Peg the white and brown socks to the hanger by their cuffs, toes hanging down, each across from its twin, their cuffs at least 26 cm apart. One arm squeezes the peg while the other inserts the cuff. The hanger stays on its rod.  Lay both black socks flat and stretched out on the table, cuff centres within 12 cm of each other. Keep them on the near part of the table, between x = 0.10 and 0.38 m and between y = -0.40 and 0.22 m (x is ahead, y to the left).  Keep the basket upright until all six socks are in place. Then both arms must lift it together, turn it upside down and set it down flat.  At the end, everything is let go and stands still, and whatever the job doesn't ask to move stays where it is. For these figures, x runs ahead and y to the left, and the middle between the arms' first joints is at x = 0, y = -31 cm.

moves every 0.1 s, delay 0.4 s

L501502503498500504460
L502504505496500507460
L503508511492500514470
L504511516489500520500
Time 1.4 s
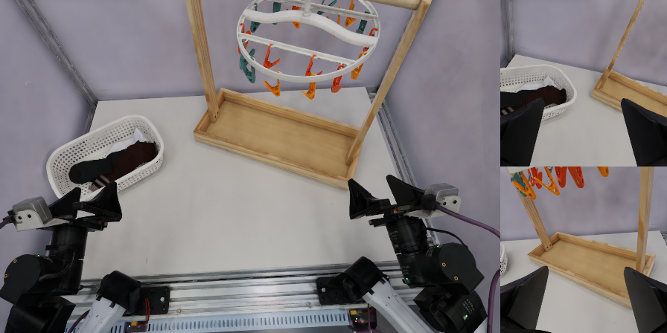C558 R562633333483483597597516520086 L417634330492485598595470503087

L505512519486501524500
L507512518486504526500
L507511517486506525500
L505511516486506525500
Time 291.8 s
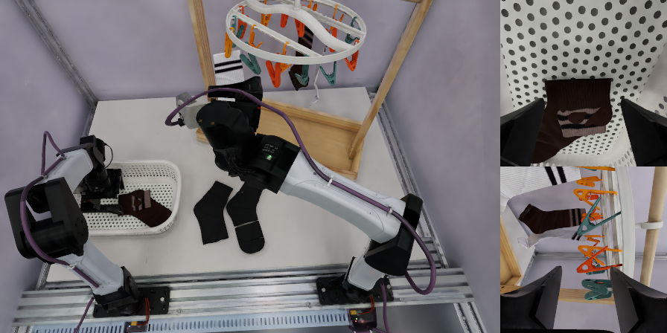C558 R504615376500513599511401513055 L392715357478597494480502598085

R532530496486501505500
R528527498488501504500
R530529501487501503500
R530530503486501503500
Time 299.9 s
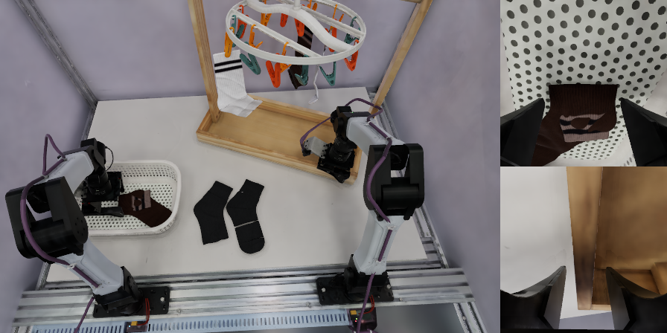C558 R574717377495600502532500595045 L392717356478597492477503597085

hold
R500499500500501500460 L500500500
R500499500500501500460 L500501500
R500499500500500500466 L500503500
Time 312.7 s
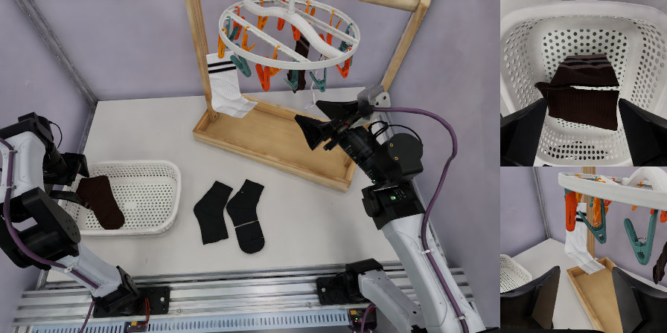C558 R529617366438475574576501565059 L375688355478597496495503600080

R504487501505503504500
R504488501505503504500
R503489501505503504500
R503490501504503503500
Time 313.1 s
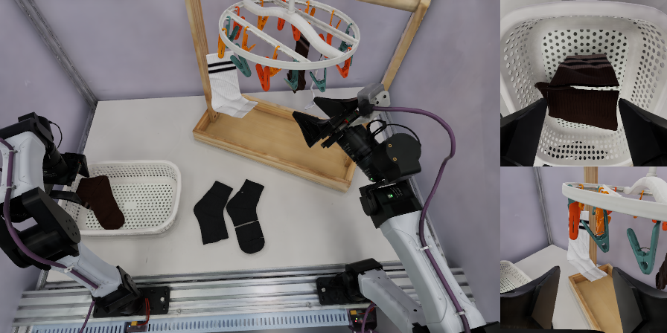C558 R528615366438472573576501565059 L375688355478597496495503600080

R502493500503502502500
R501496500
R500498500
hold
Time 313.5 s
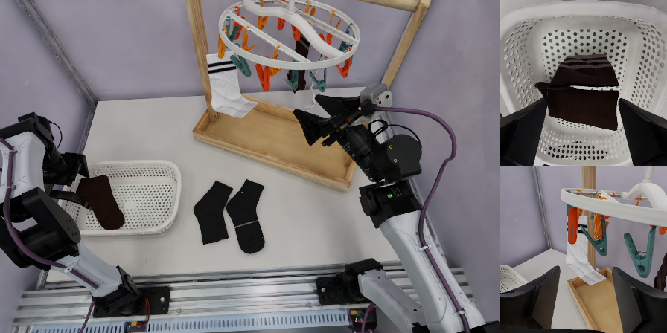C558 R528613367439469573576501565059 L375688355478597496495503600080

hold
R499502500
hold
hold
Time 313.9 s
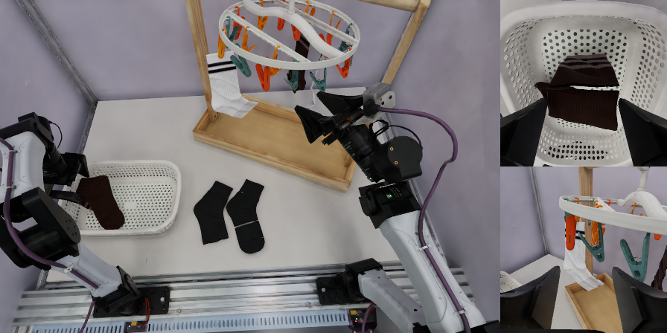C558 R529611367441465573578501563059 L375688355478597496495503600080

hold
hold
hold
hold
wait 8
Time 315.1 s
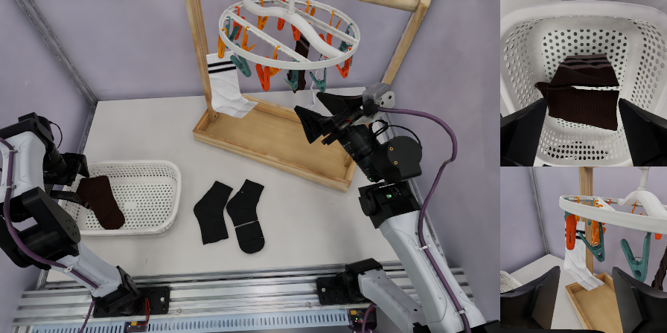C558 R529611367441466573578501563059 L375689355478597496495503600080

L504505499
L507509499
L518512499
L528512499
L536508501
L539505501502501502500
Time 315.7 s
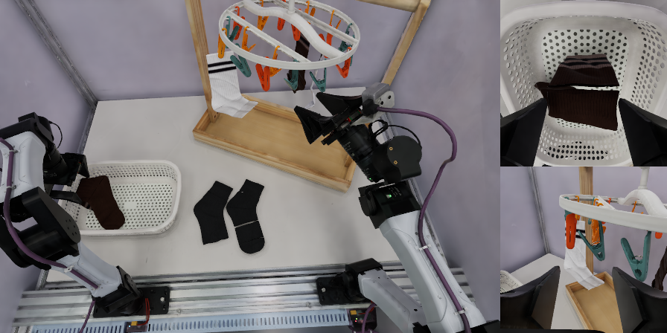C558 R529612367441466573578502563059 L375689355478597496495503600080

L538508501
L536511501502499502500
L533513501503498502500
L532513500503498502500
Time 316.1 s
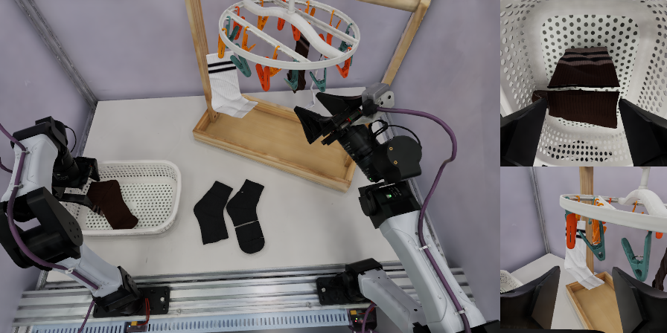C558 R528612367441466573577501563059 L383693354479598493495506600081

L529515501504498503500
L528518501504498503500
L526521501504498503500
L524522502504498502500
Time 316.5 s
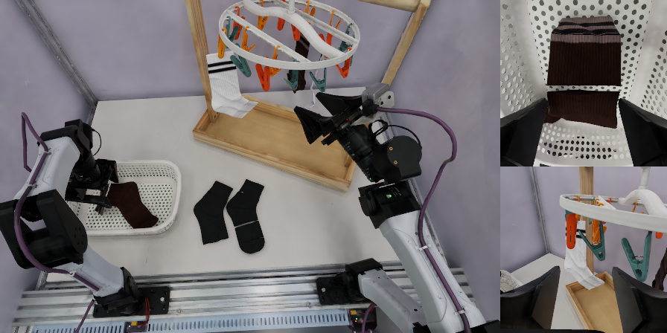C558 R528612367441466573577501563059 L393697355480598493497506600080

L521522503504498502500
L518521503504499502500
L516519502503499502500
L511514501
